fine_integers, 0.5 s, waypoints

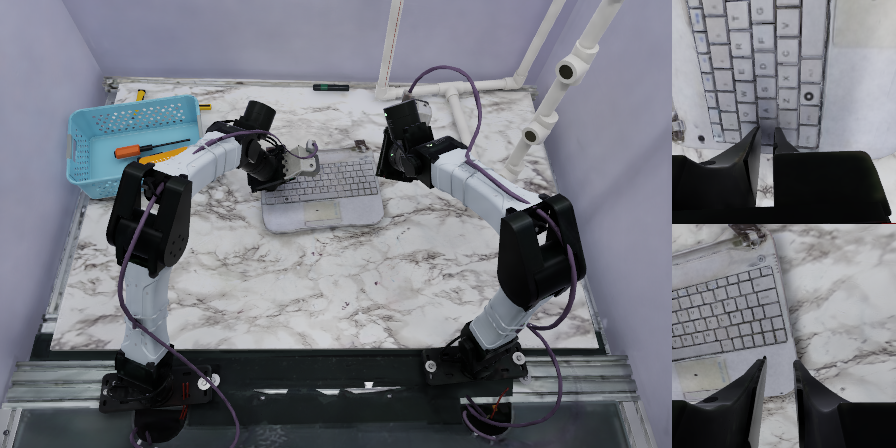R 394 -172 127, 65 4 -76, -14 -98 -17, 23. L 423 76 44, 19 -45 -87, -98 -6 -19, 12. Camera -190 24 964, 48 -8 -87, -9 -100 4
39389,-17235,12650,-28300,2920,-10447,2276,42327,7580,4386,20409,-20182,6940,1156

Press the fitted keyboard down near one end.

43438,-14878,10770,-29643,2062,-9237,700,42626,7170,5342,20095,-20246,7746,1196
